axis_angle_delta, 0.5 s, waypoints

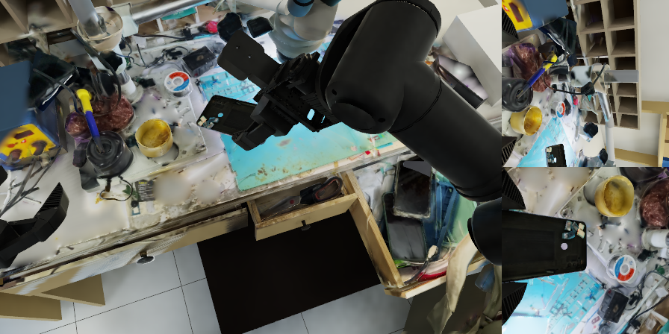R 509 30 132, 30 43 -85, 90 -43 10, 77. L 365 342 200, 93 -24 -27, -25 -97 0, 94. Camera 153 14 703, 42 1 -91, 3 -100 0

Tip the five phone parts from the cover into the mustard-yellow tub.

right position: 0.1 3.2 2.0; rotation: -0.96 0.06 0.28 1.9; gripper: 7.0
